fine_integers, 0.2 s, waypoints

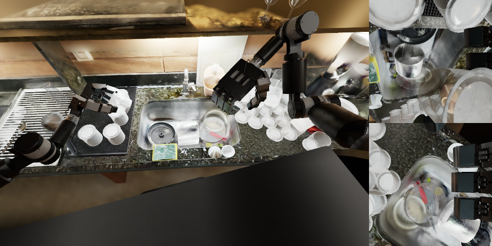R 379 -346 249, 5 -42 -91, -26 -88 39, 33, tips -112 -66 130, -102 -103 129, -78 -122 129, -56 -141 123. L 555 172 212, -29 -79 -54, 84 6 -54, 56, tips -107 54 139, -133 142 132, -94 144 134, -66 157 127. Base. Head -14 57. Camera 40 -17 769, 53 -13 -84, -24 -97 0
37850,-34650,24891,26945,-3405,1393,3321,-11231,-6607,12999,-10206,-10330,12912,-7835,-12206,12916,-5595,-14146,12292,55538,17178,21235,14748,20872,-13492,5620,-10659,5407,13884,-13343,14222,13185,-9391,14424,13420,-6556,15671,12665,0,0,0,-2487,10003

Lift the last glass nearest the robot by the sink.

37538,-35568,24396,27004,-3250,1468,3222,-11251,-6622,12985,-10227,-10355,12921,-7862,-12242,12928,-5581,-14127,12289,56042,18144,20984,14847,21396,-12797,5415,-10698,5385,13893,-13337,14218,13200,-9378,14411,13441,-6577,15702,12670,1,1,-4,-2475,9982
